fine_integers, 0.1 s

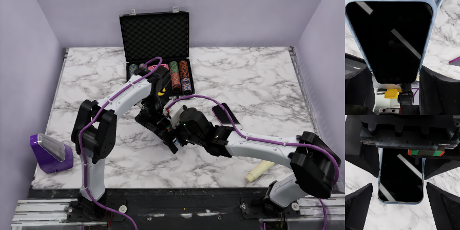R 248 35 112, 53 62 -58, 78 -62 4, 87. L 272 57 95, -17 -17 -97, 75 -67 -1, 75. Camera -162 45 954, 50 -1 -87, -2 -100 0
24802,3520,11190,-22468,-11113,-11879,8655,27158,5700,9473,27660,12386,-3408,7504

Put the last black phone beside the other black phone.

24486,2763,10718,-22933,-10760,-11313,8655,27056,5627,9289,27649,12450,-3570,6081
